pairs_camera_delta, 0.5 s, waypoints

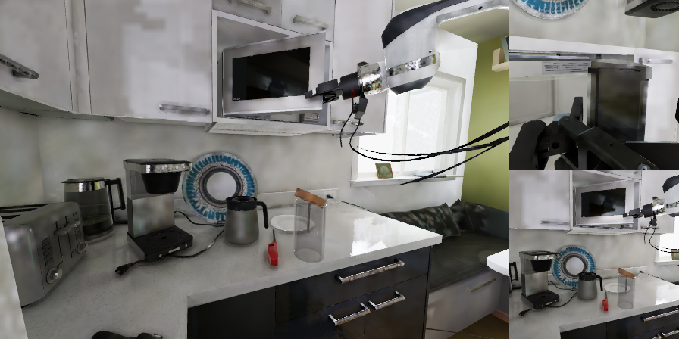R 189 -253 656, -89 14 43, -43 8 -90, 88. Camera 368, 1 -100 -9

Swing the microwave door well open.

position x=-20 y=+16 z=-69 rotation rx=-1.0 ry=+0.0 rz=-0.9
